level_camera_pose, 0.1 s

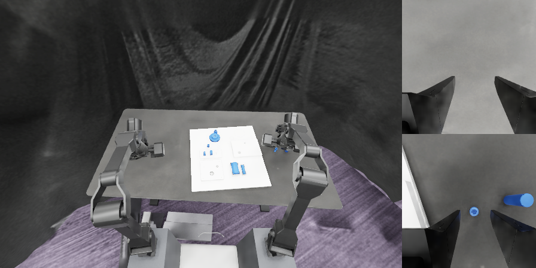R 390 791 534, 9 94 33, 97 0 -25, 38. L -272 725 450, -4 94 33, 99 0 12, 50. Camera 844, -2 78 62, 100 2 0
R598698384509594533597500475038 L432681363496594533599500512050

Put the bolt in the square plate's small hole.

R597701384509594532597500475031
